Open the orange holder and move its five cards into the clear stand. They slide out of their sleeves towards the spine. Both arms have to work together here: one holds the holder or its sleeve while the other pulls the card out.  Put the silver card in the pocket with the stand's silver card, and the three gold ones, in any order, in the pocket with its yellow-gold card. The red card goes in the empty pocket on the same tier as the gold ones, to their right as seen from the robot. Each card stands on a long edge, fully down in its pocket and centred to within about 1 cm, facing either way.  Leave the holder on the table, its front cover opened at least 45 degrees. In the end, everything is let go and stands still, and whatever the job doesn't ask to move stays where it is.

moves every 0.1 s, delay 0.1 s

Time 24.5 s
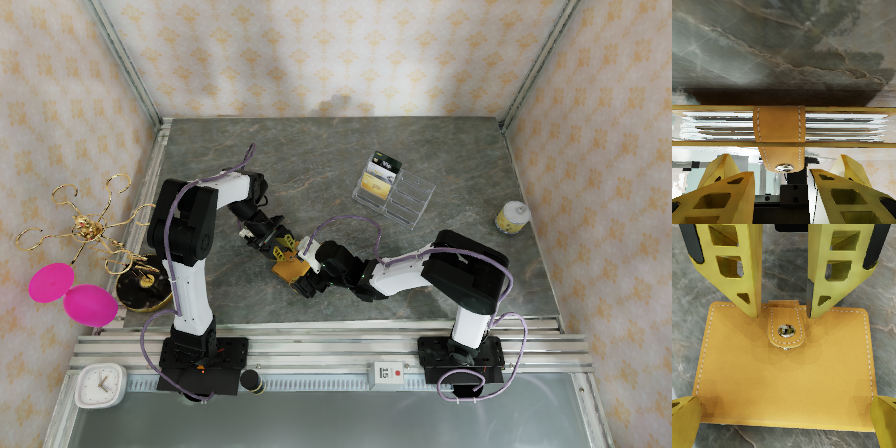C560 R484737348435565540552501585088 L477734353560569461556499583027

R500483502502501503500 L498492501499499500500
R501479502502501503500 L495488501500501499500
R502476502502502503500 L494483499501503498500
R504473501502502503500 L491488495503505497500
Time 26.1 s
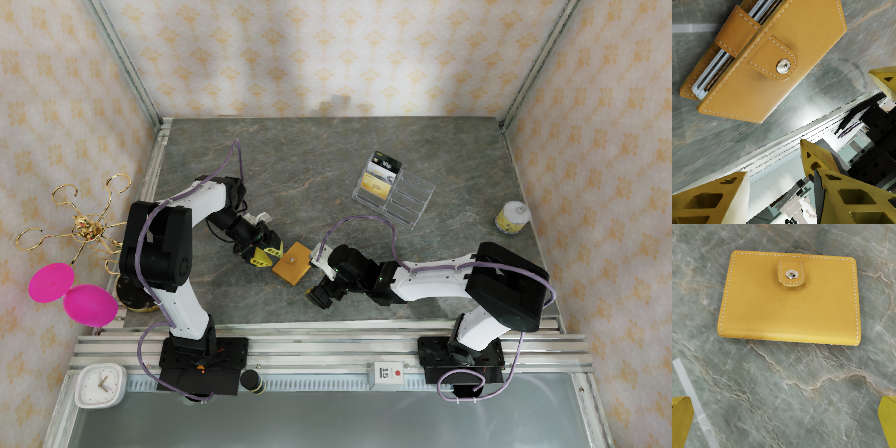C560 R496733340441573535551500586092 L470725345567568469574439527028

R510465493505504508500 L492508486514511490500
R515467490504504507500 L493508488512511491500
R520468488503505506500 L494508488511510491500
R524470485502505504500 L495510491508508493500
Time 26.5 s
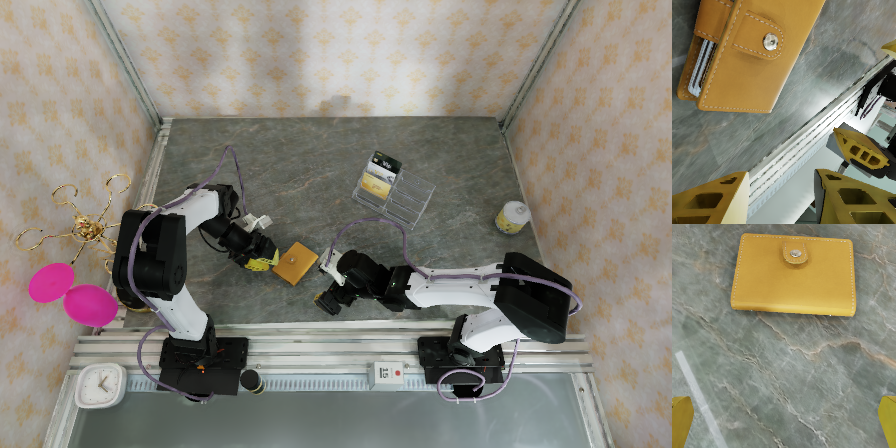C560 R502730335442574535552500586092 L468725342569566471569428502028

R526472483502505503500 L495512491506506494500
R518476491502505504500 L496511494502502497500
R518480492502506503500 L497513495500501498500
R516482494502506503500 L497514496499499498500
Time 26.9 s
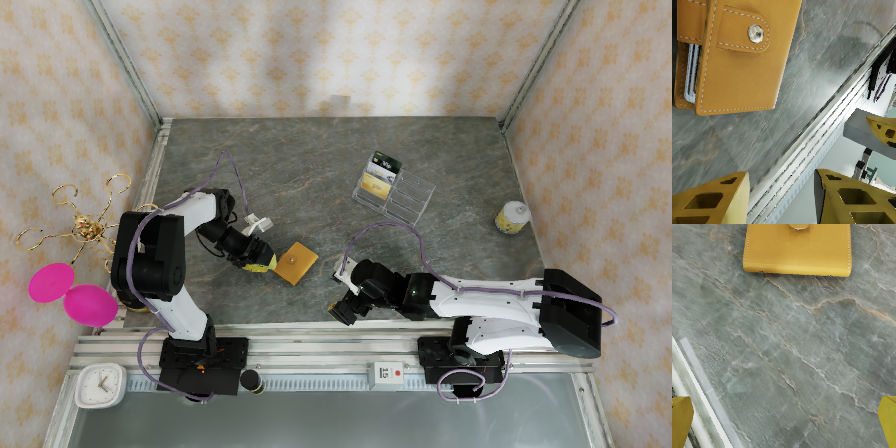C560 R511727329445577533552500585092 L467726340570565471564424485028

R516481492502505503500 L497515495498499498500
R512480496503505505500 L497515495496498499500
R504481501504505506500 L498518495496498499500
R499482504504504507500 L498521495495498499500
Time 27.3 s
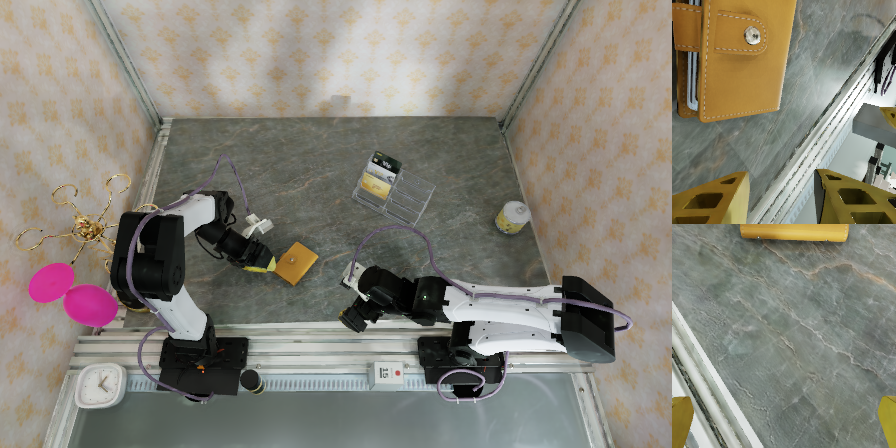C560 R517727325450580532554500584092 L467727340571565472560424477028

R495481507505504508500 L498523494494497499500
R492480508505504509500 L498523495493496499500
R491479508506504510500 L498524495491496500500
R490478508506503510500 L498524495491496500500
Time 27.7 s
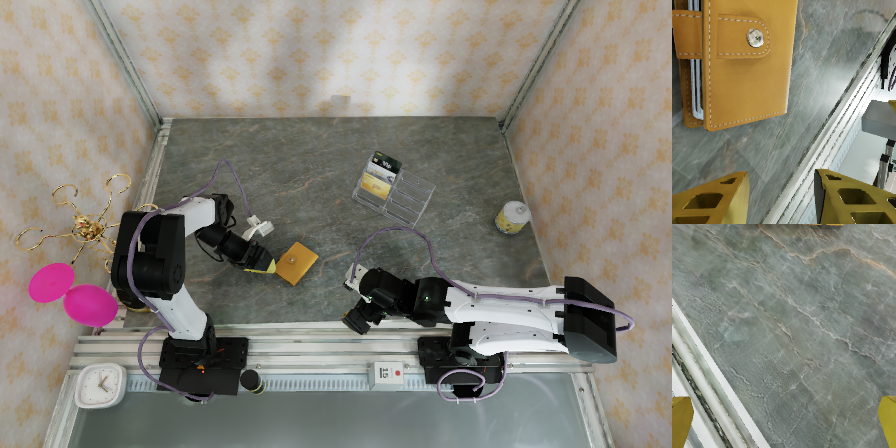C560 R519728324452582532554499584092 L467729340572564473558424471028

R490480507505503510500 L498524494491495500500
R491484506504502508500 L498521493490495501500
R492489504502501506500 L498518493489494501500
R494493502501500504500 L498515494489494501500
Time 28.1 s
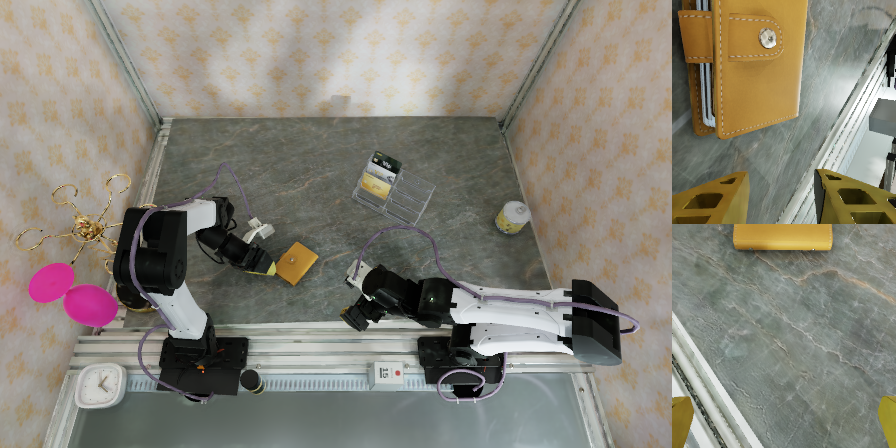C560 R517724326448577537557499582092 L467732340572564474556424468028

R496496501 L498515494488494501500
R497497501 L498514493488494502500
L498514493488494502500
L499511493489494502500
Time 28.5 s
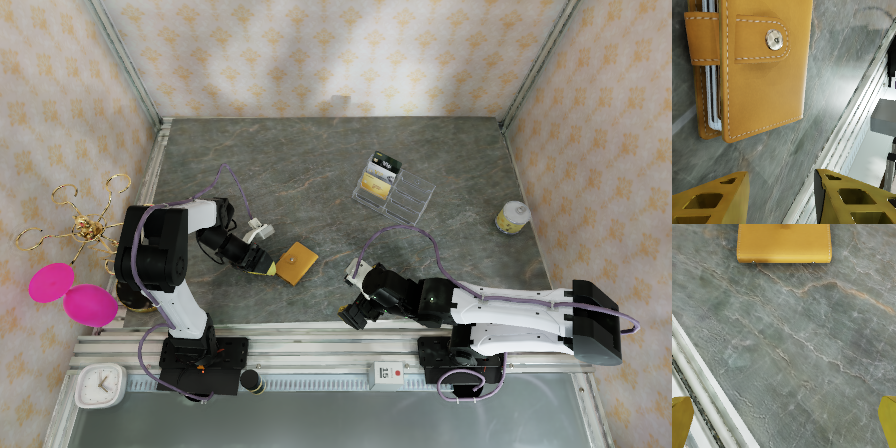C560 R516723326446576537557500582092 L467734340572564473556423469028

L499507496491495502500
L500503499494496501500
L500501500497497501500
hold
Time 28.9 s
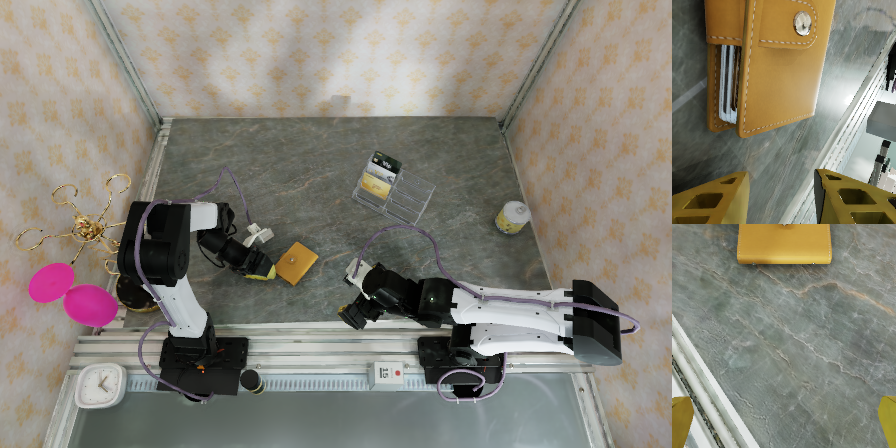C560 R516723326446576537557500582092 L466736338573562471558422477028

hold
hold
hold
L501503502
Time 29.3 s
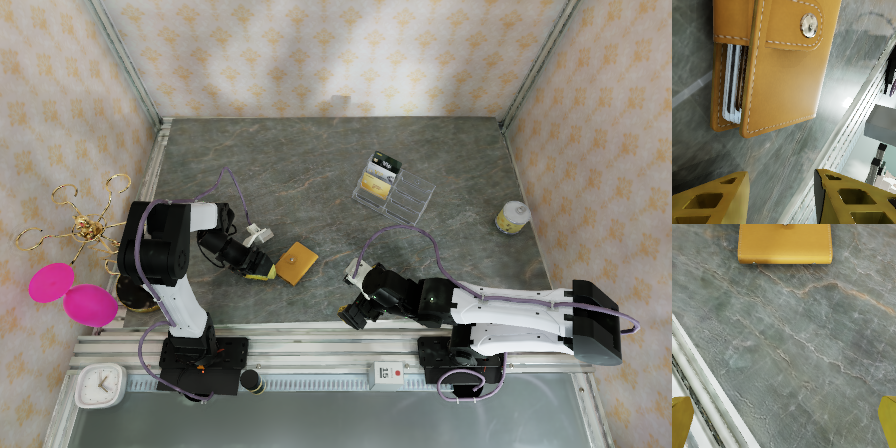C560 R516723326446576537557500582092 L466736338573562471559422480028

L502506505
L502506504
L503506505500500500500
L504505507
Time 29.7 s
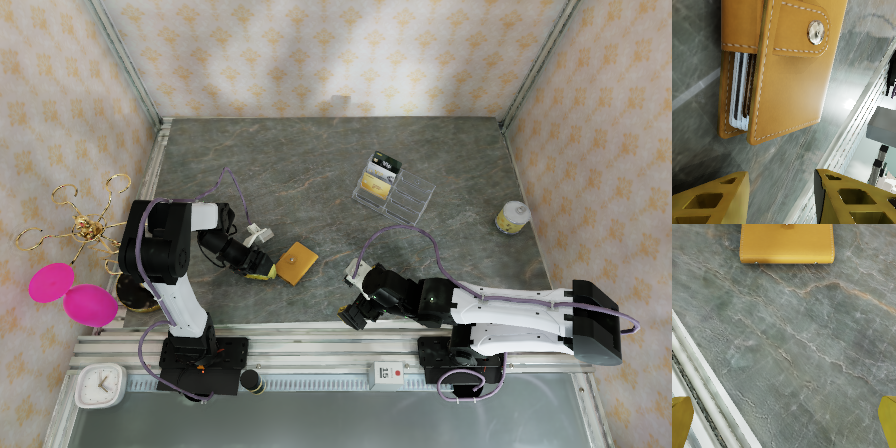C560 R516723326446576537556501583092 L467737339573562472559422479028

L503504506
L504503507
L505501509
L506501511
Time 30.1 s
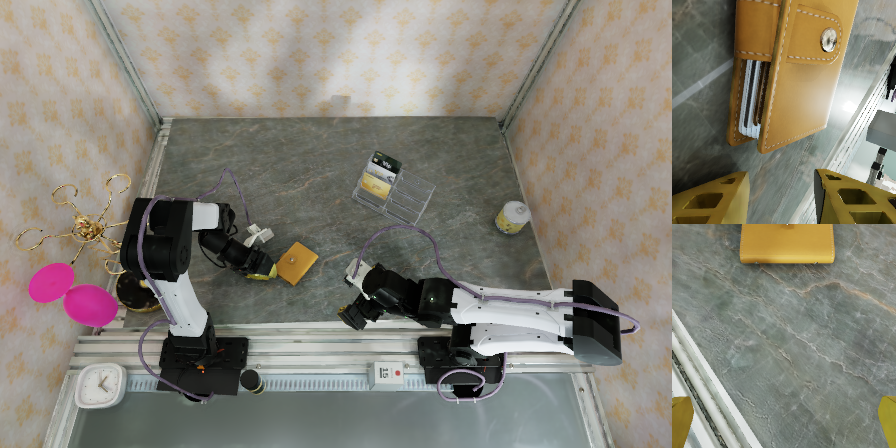C560 R516723326446576536556501583092 L467738340573562472559422481028

L507501512
L506501510
L505501508
L504501507
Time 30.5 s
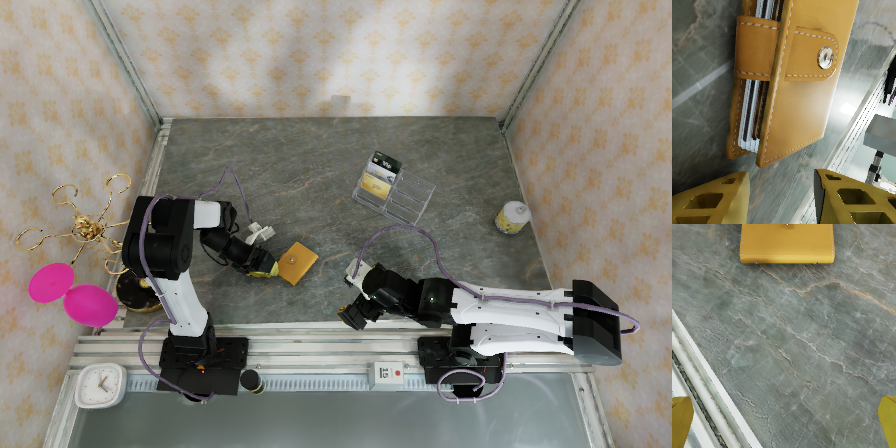C560 R516723326446576536556501583092 L468738341574562472559421482028

L503501506
L503501506
L503501506
L502501505
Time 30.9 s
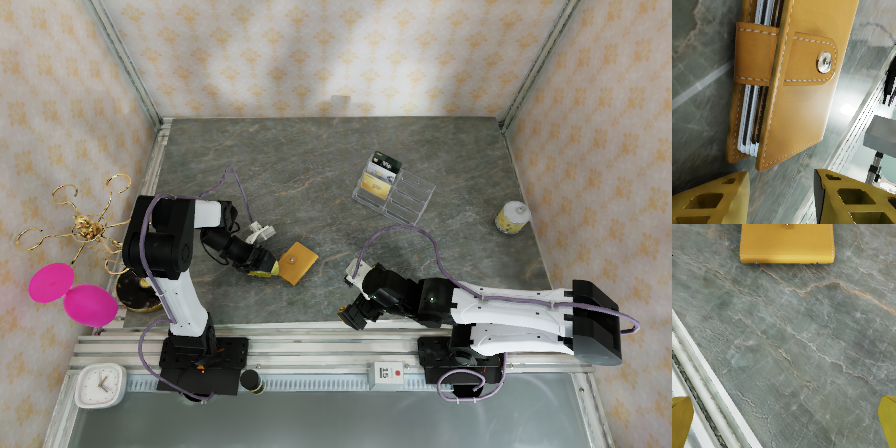C560 R516723326446576536556501583092 L468738342574562472559421482028

L501501503
hold
hold
hold
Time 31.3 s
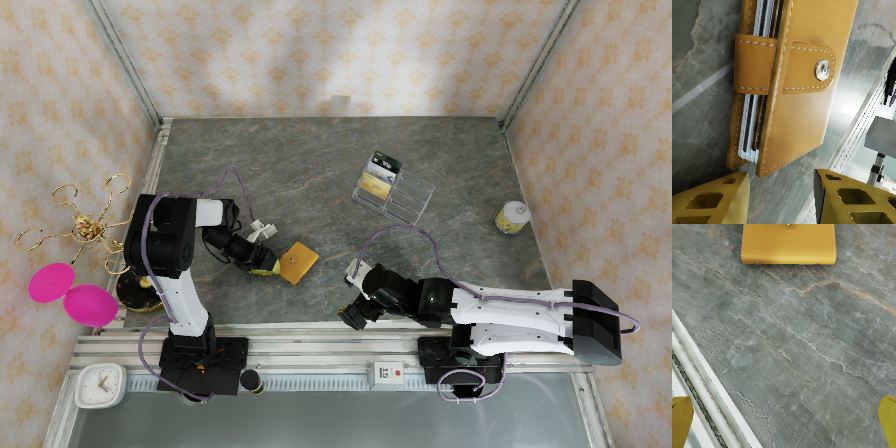C560 R516723326446576536556501583092 L469738343573562472559421480028

L500498500
L500496500
L502493500
L503490500
L504486498
L505483497
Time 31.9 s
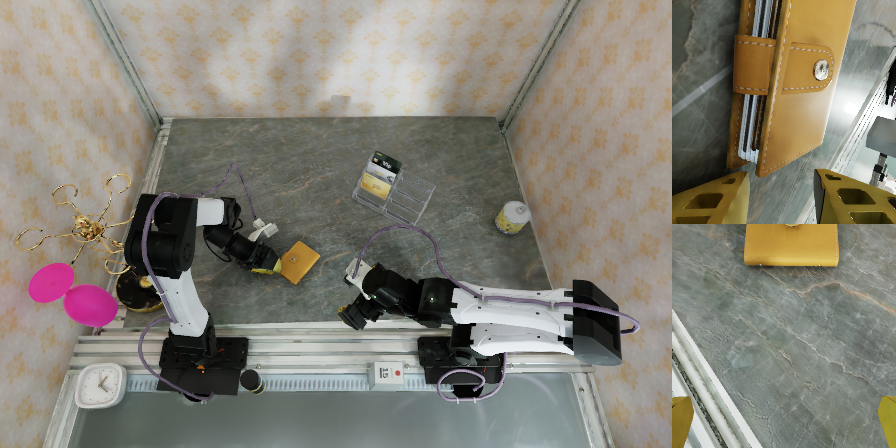C560 R516722326446576537556501583092 L469738344573562472559422479028

L507478495
L508473494
L506476494
L503481495
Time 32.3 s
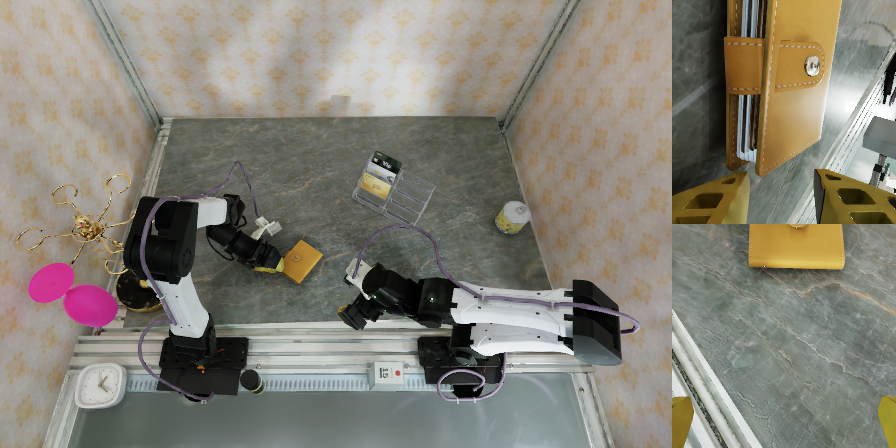C560 R516722326446576537556501583092 L471735343572563472559423477028

L501486495497498499500
L501488495498498499500
L501488495
L501488495
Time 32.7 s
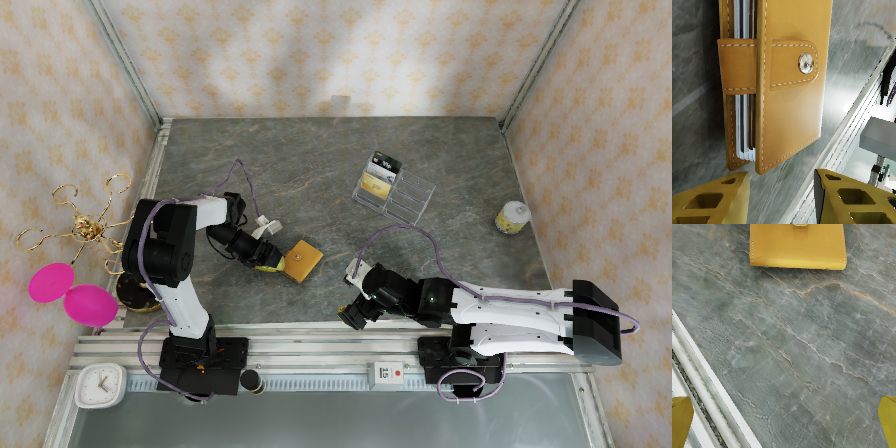C560 R516722326446576537556501583092 L472734343572564472560423478028

L501489496
L501492496
L501496497
L500499498
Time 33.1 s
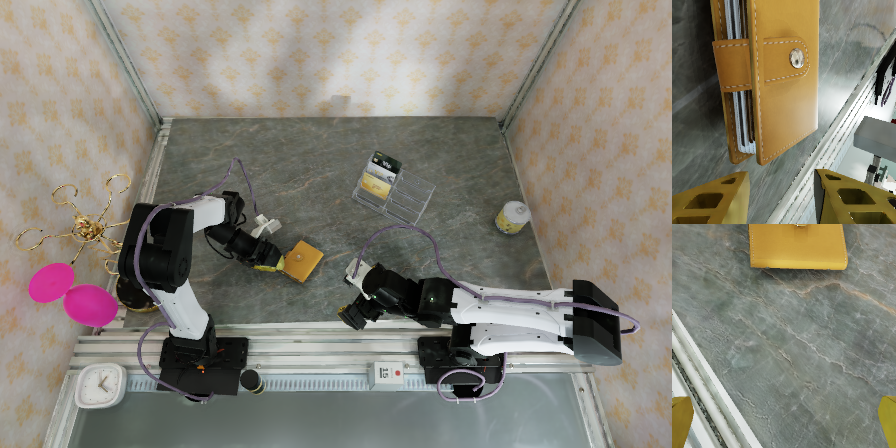C560 R516722326446576537556501583092 L472731342573563473560422479028

hold
hold
hold
R500500500500500500486 L498505501500500500510
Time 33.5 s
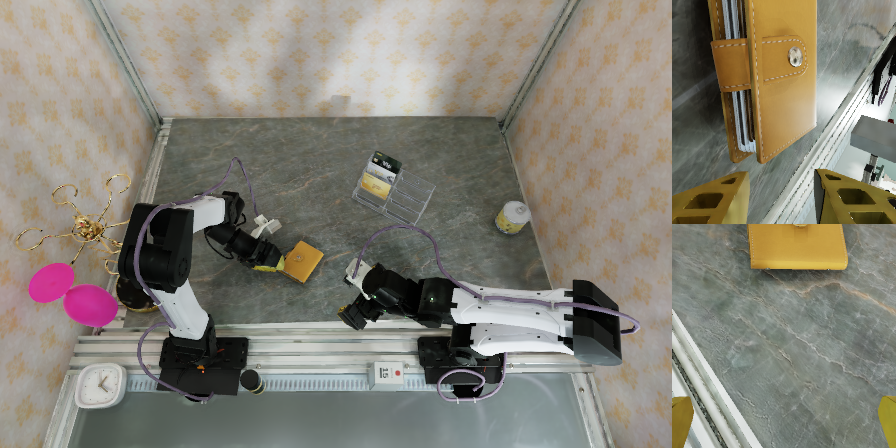C560 R516723326446576536556501583092 L472731342573563472559422480028

R500500500500500500486 L496510502500500500510
R500500500500500500492 L495514502500501500505
L494518502
L493522502
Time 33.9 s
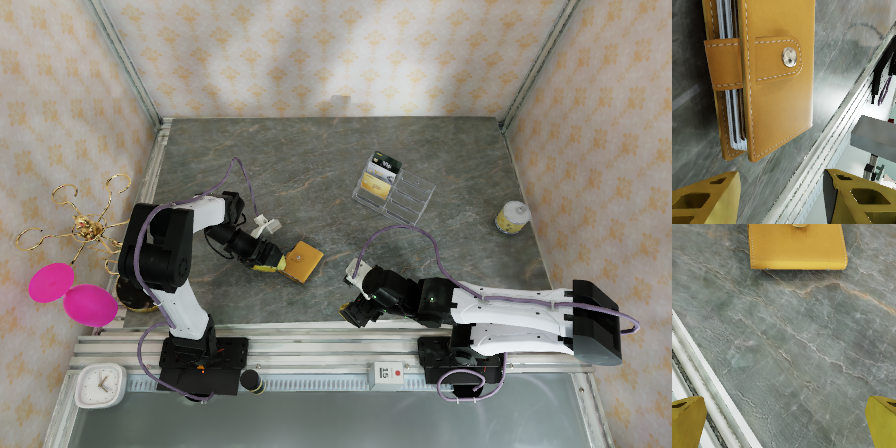C560 R516723326446576536556501583079 L472731342573562472559422480037

L494524503
L494523503
L494522503
L492518499
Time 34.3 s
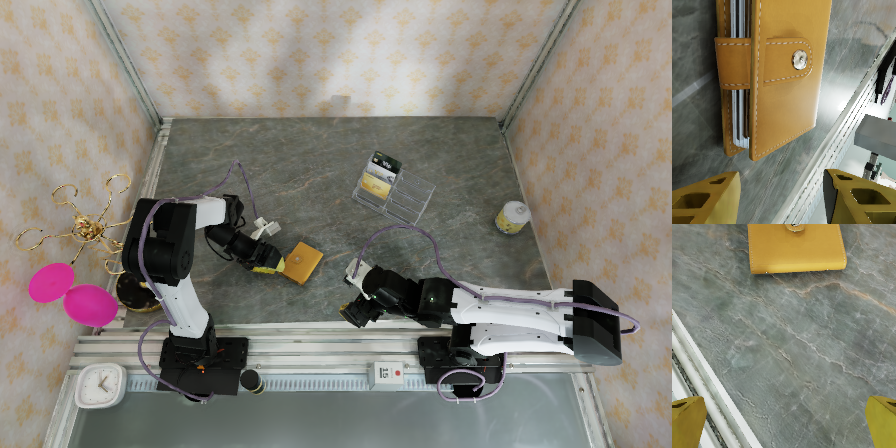C560 R516723326446576536556501583079 L471734342573562471559421481037

L489514495
L489509493
L490504494
L492493496
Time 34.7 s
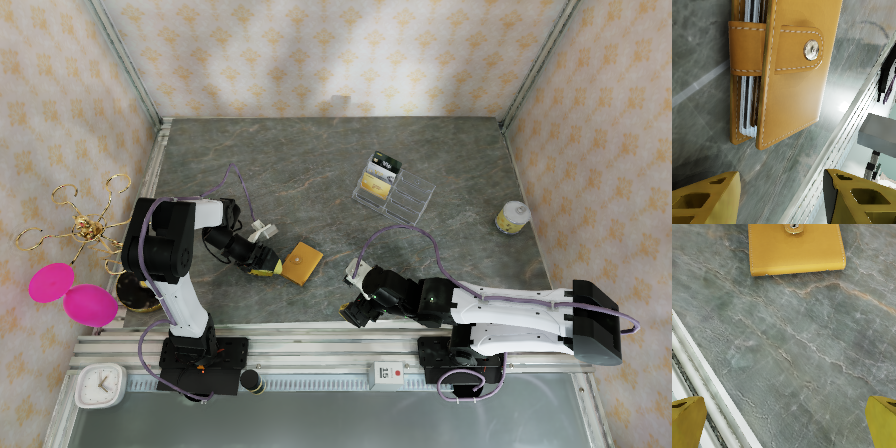C560 R516722326446576536556501583079 L469736341574561472558421481037

L493483497
L494481499
L494482502
L495489504500500503500
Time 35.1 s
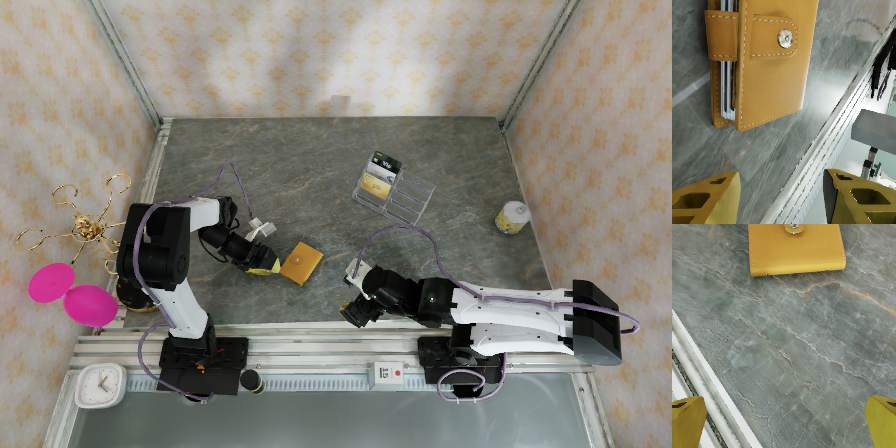C560 R516722326446576536556501583079 L469731341574561472558421480037

L495494504498498503500
R499501500 L496497506497496505500
R498501501 L496498508495494507500
R495501504 L497498510494491509500
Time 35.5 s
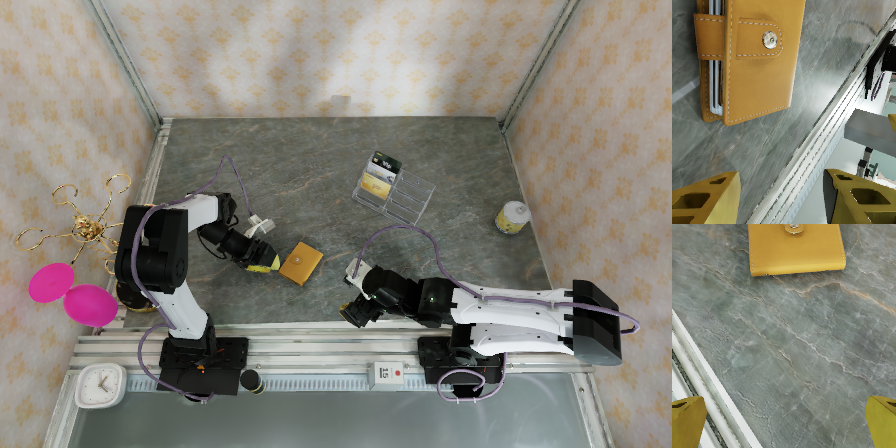C560 R516723326446576536556500583079 L469728341574561472559421483037

R492501507501500501500 L498499511493489511500
R486500511502499503500 L498500512491486514500
R481499514502499505500 L499502514490485516500
R476497516503499506500 L500503517489483517500
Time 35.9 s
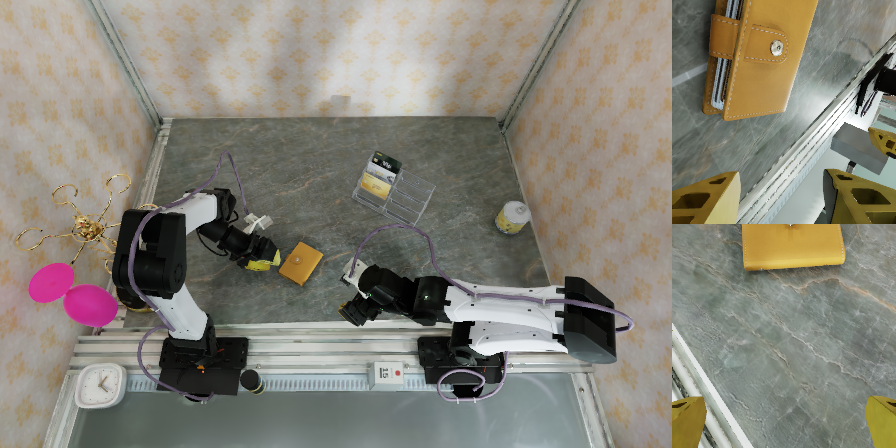C560 R516725327449578536557499582079 L469726342573563474565424498037

R472495517503498508500 L500505519490482518500
R470493518503498508500 L500506521490480519500
R470493519503498509500 L500506522490480520500
R470493519504497509500 L499505523490479520500
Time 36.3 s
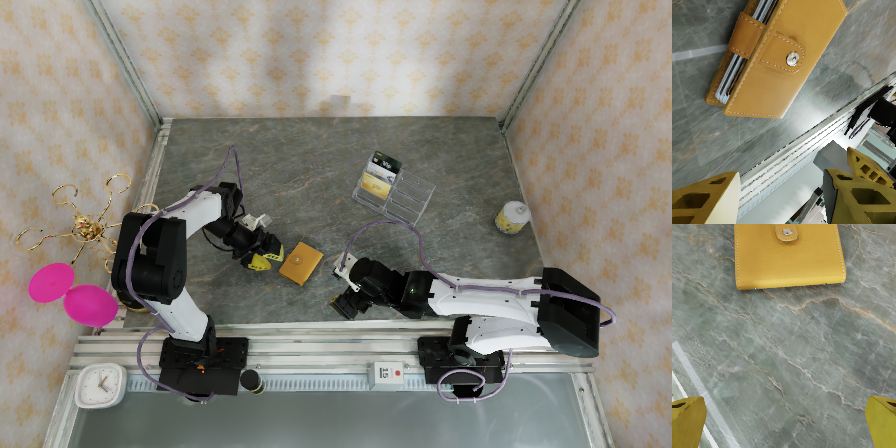C560 R510727332448577537556499583079 L471726344568569475573435520037

R470494518504497509500 L499505523490479520500
R471495518504497508500 L499506523490478520500
R470494518504498508500 L499507522490479520500
R471493519503498508500 L499508522490478520500
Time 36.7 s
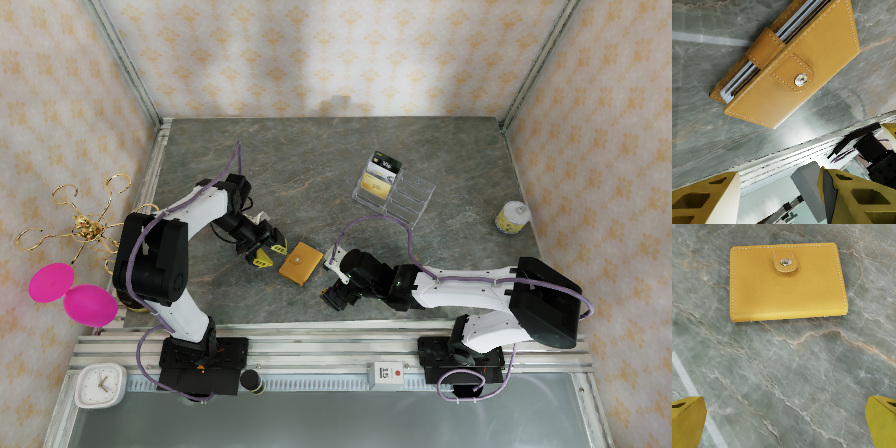C560 R504728337445575538556498583079 L472725347561576477576451542037

R472493519503498508500 L498509522489478520500
R473494519503498508500 L498511520488478521500
R473496518503498508500 L497513519487478521500
R479496512503498507500 L495515513489484517500
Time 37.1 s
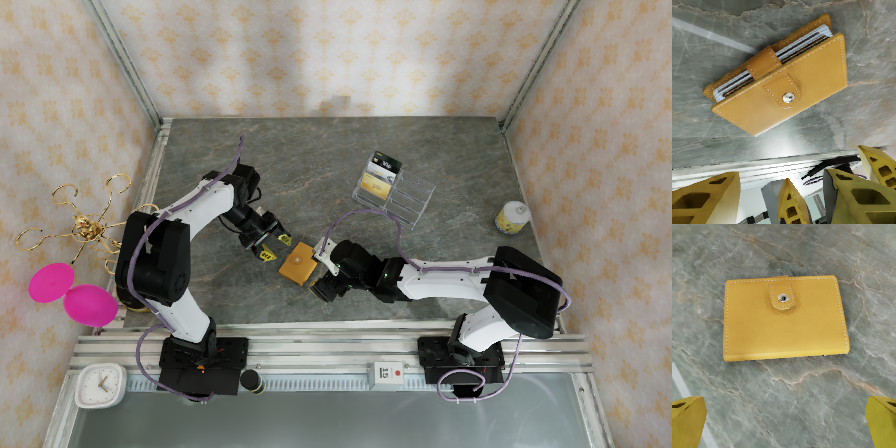C560 R497729342443572539555499583079 L474723352555581480572466561037

R480495511503498507500 L494515511489485517500
R481494511503498507500 L494514510489486516500
R481494513503498506500 L496513511490487516500
R485495510502498505500 L495513509492490513500
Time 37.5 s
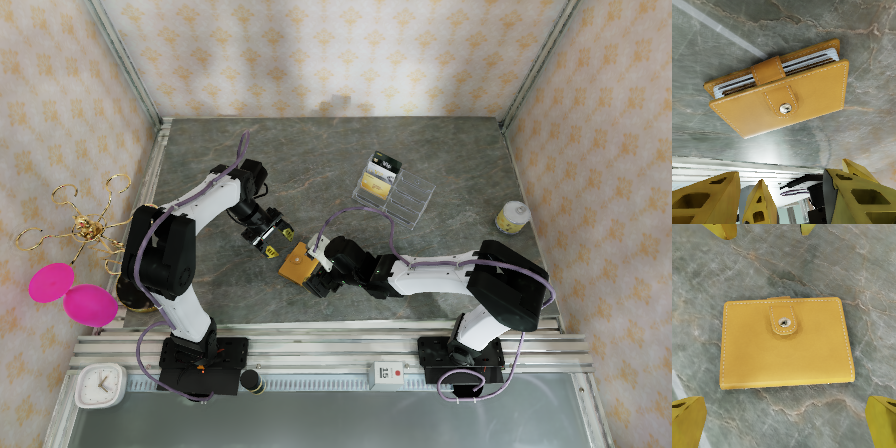C560 R493729345441570539554499584079 L475724355550584479565480573037

R487495508502499505500 L494514508493491513500
R487496507502499505500 L493514507493492513500
R487497507502499505500 L494514508494492513500
R487498508502499505500 L495514509494492513500
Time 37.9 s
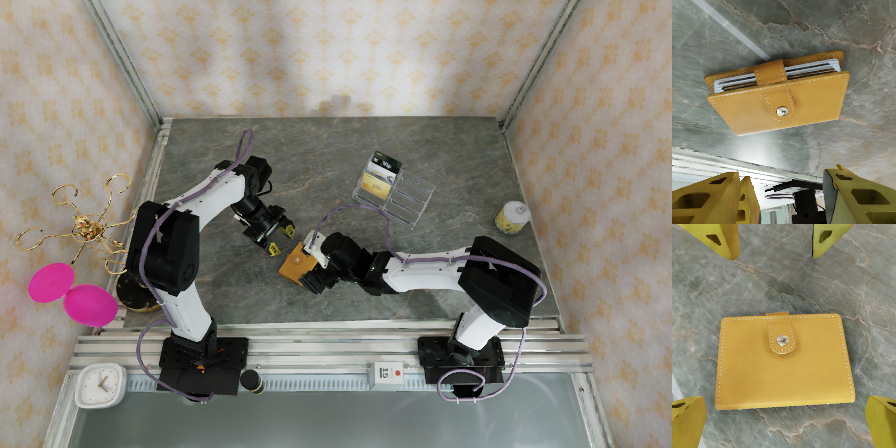C560 R490729348440569539554499584079 L475724356546586477559490580037

R487497509502499505500 L495514508493492513500
R488496508501499505500 L494514508494494511500
R490495506501499505500 L493514506496496510500
R492495504501499504500 L492514504497498509500
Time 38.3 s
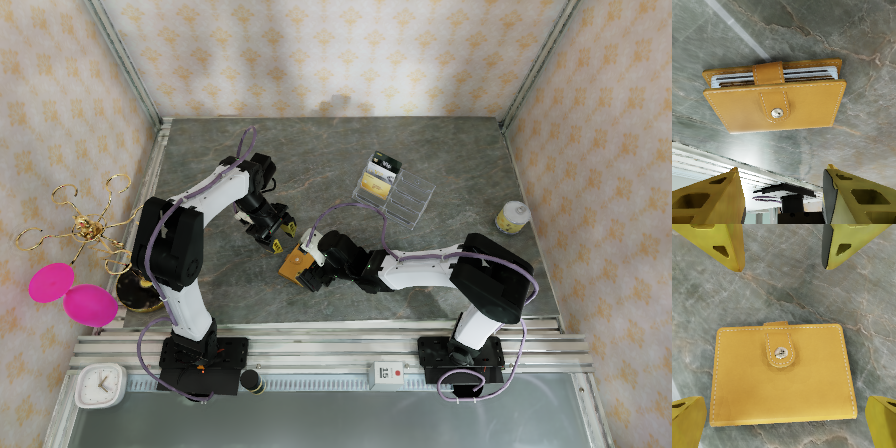C560 R488730349439569540554499584079 L476724357544586476554496584037

R494496502501499504500 L492513505498499508500
R494497502501499504500 L493513505499499508500
R495498502501499503500 L493513506499500507500
R496499502 L494512505500500506500
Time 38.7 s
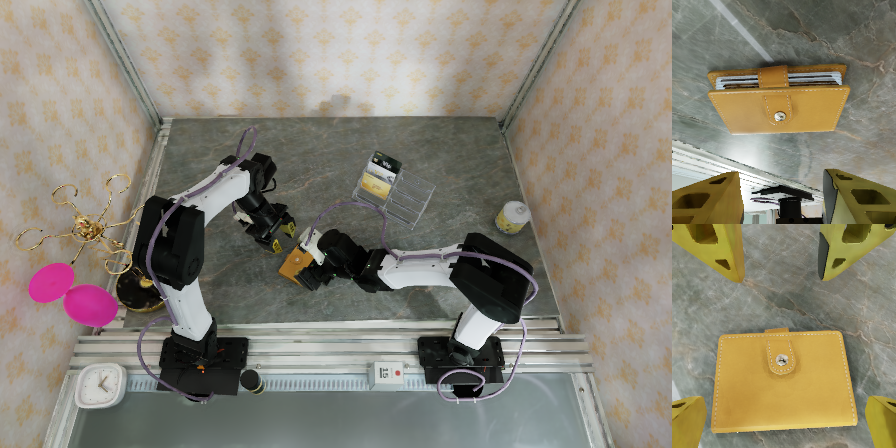C560 R487729349438567540553500585079 L475725357542587475553499585037

R498500501 L496508504500500504500
L498503503
L500501502
hold
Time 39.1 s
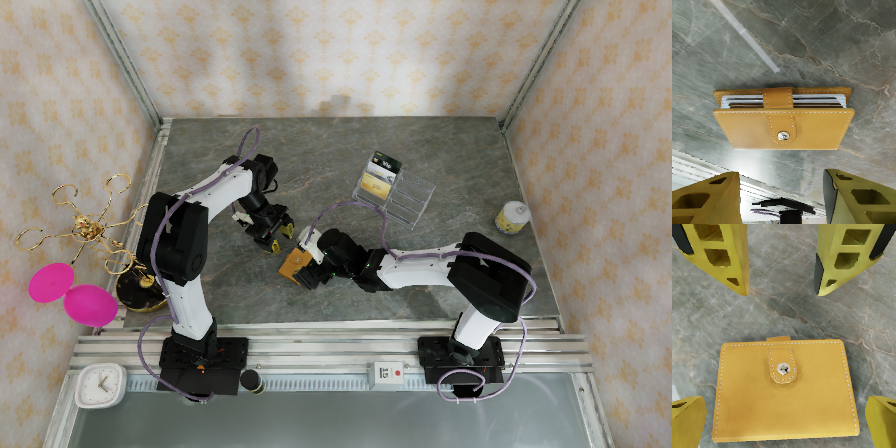C560 R486728350436566540553500585079 L474727358538589474553502585037

R501502499
R501502499
R501502499
R501502499
R501502499
R501501499
R499506501500499500500 L509506497503499500500
R497511503500498500500 L517511494504499500500
R495514504 L520516491505498500500
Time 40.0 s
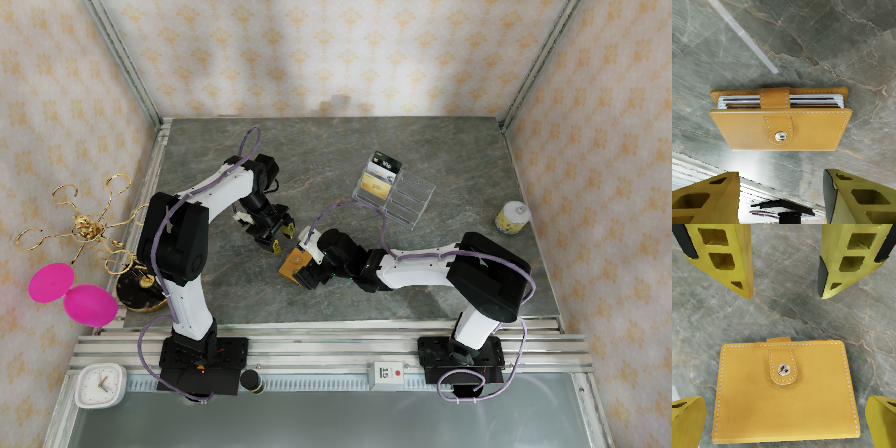C560 R486729350436566539552500585079 L475728357538589475553502585037

R494513504500497500500 L518515493506497500500
R494505503 L511508500506496499500
R494502503501498502500 L508504503507496499500
R494501503501498503500 L507503503507497499500
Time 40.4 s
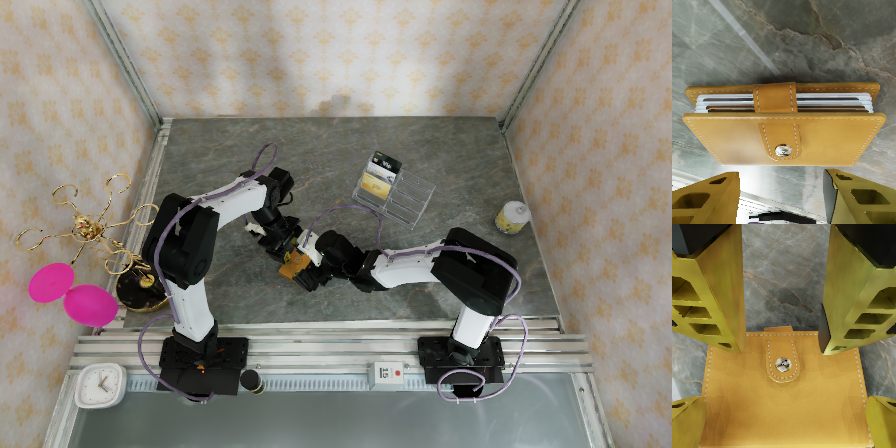C560 R485735351437568537551500586079 L481734354537590475553502585037

R494501503501499503500 L504502500506498499500
R496503503 L503502500505498499500
R497503502 L500501501505498499500
R498503501 L499500501504499499500
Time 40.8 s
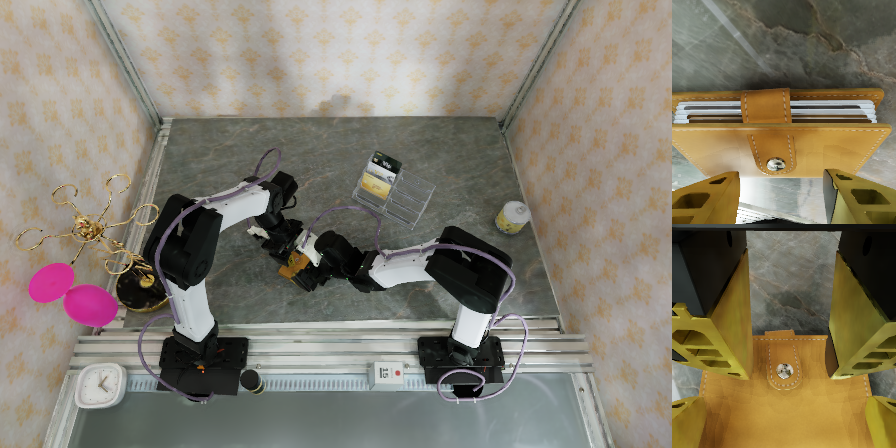C560 R484736351436567537550500587079 L482737353537590477551501586037

R499505501 L499501500503499500500
R500507500 L499502499502500500500
R501507500 L498502499
R503507499500499499500 L497503498500500501500
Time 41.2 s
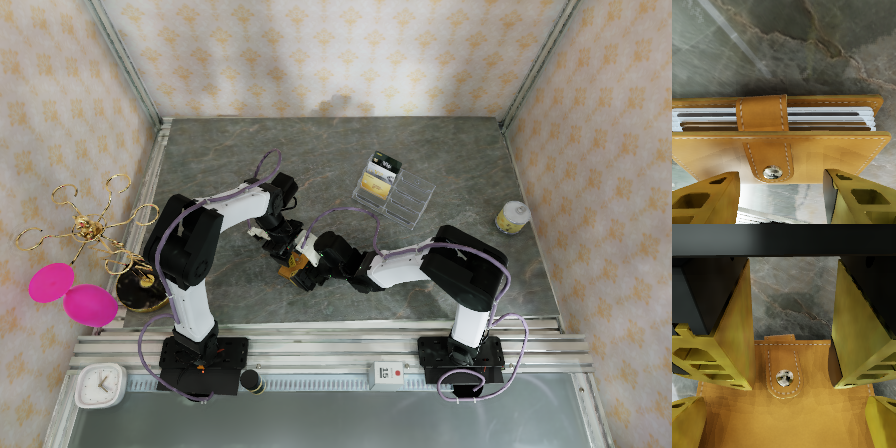C560 R483737352435566538550500587079 L483738354537590478550500586037

R504507498 L496504497499500501500
R505507497 L496504497
R505507497 L497504497
R505506497 L497504497
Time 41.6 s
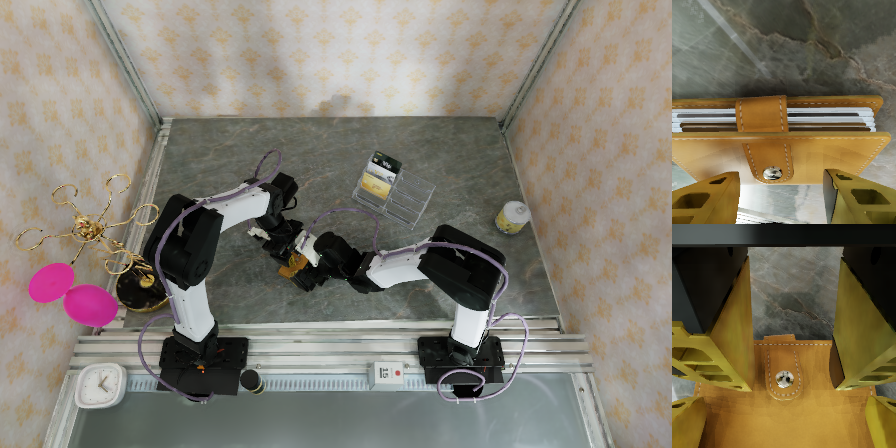C560 R483737352435566538550500587079 L483738354537590478550500586037

R504506498 L497504498
R504506498 L497503497
R504506498 L497503498
R504505498 L497503498
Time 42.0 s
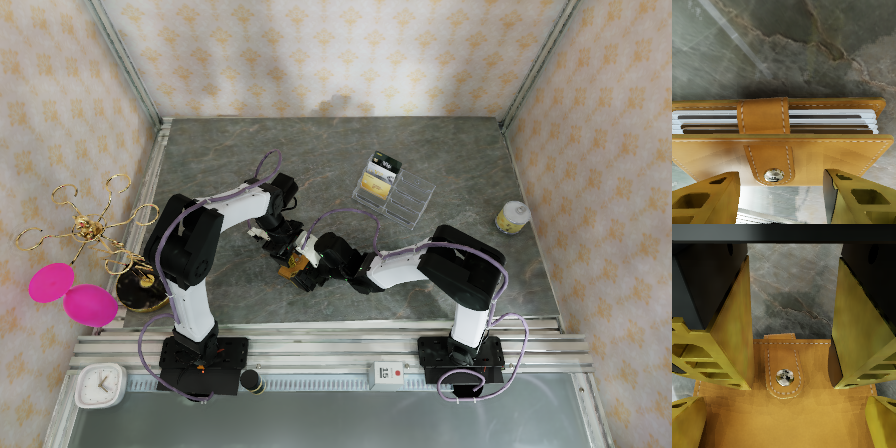C560 R483737352434565538550500587079 L483738353537590478550501586037

R504505498 L497502498
R504505498498500498500 L498502498
R503505498498500498500 L498502497
R503505498498500498500 L498502497
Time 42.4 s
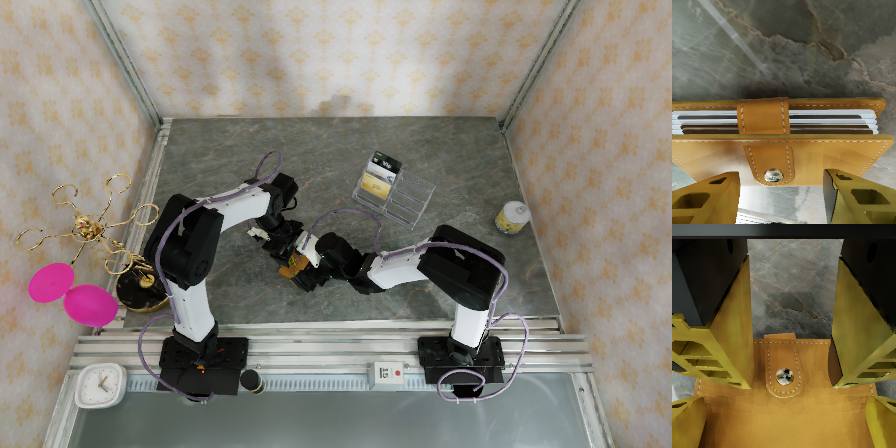C560 R483738352434565538549500587079 L483738353537590478550501586037

R504505498499500497500 L498502498
R503505498 L498502498
R503505498 L498502498
R503505498 L498502497
R503505498 L498502497
R503504498 L498502497
R503504498 L498502497
R503504499 L498502497
R503503499 L498502498
R503503499 L498502498
R502503499 L498502498
R502503499 L498502497
R502503498 L498502497
R502503499 L498502498
R502503499 L498502498
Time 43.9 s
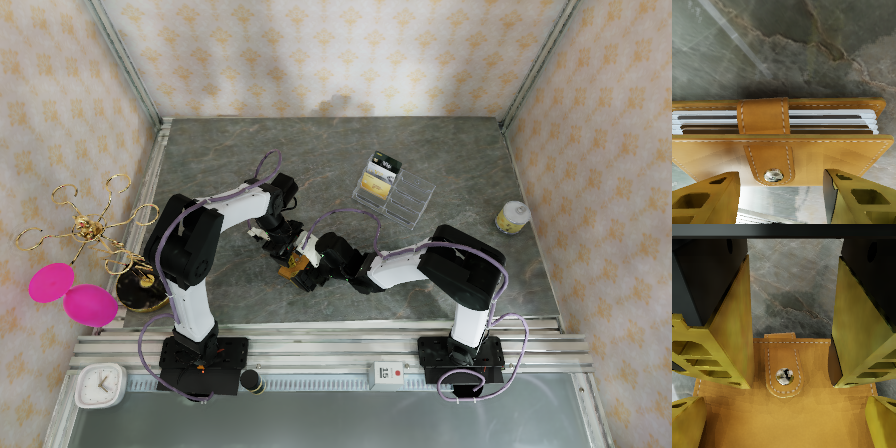C560 R483738352434565537549500587079 L483738353537590478550500586037

R502503499 L498502498
R502503499 L498502497
R502503499 L498502497
R503506498 L498502497499500501475
R503509498498500498500 L497502496499500501475
R504512497498500497500 L498502497500500501486
R505514497497500496500 L499502500501500500493
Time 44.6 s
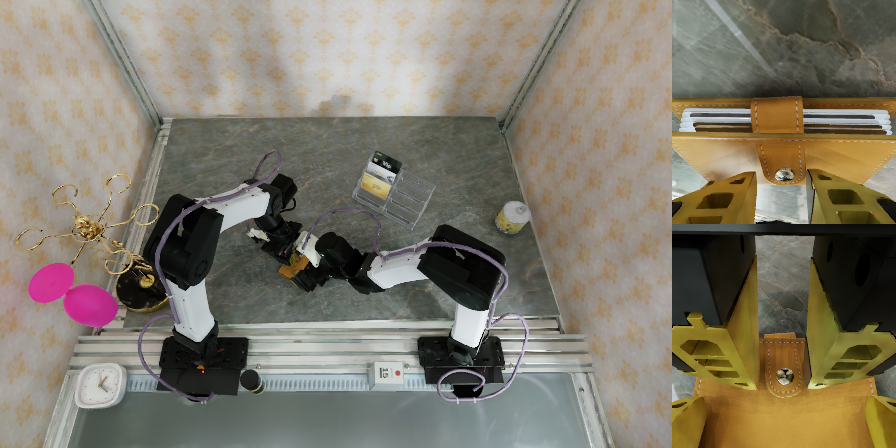C560 R483738352434565537549500587079 L482738352537590476550502586020

R505514497497500496500 L498500500499500497493
R505514498497500496500 L498498501497500493493
R505514497498500496500 L498496500493501488490
R505514497498500496500 L497494501491501483490
R505514497498500496500 L496491501490502482490
